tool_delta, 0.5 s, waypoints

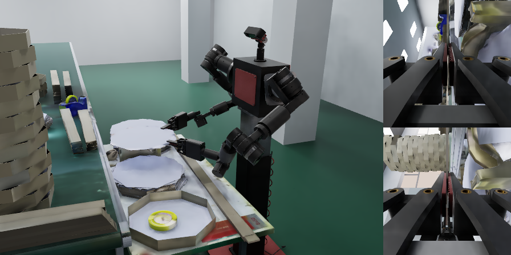R -168 737 1999, -56 0 -83, 0 100 0, 2. L -117 736 1783, -79 1 61, 1 100 0, 2. Camera 921, 0 34 94, 100 0 0

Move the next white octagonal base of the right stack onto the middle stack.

R386526617496492505498 L402528371496492496498
